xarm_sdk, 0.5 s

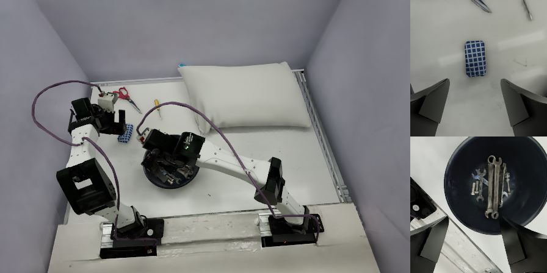R 190 169 191, 27 43 -86, 82 -57 -2, 84. L 403 413 126, 66 -13 -74, -20 -98 0, 84. Camera -111 41 969, 47 -1 -88, -3 -100 -1
right.set_servo_cartesian([190.2, 168.6, 191.2, -178.4, -30.9, 54.5])
right.set_gripper_position(842)
left.set_servo_cartesian([403.0, 412.9, 126.4, 179.8, -42.4, -11.3])
left.set_gripper_position(848)

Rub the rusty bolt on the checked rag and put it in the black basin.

finish()
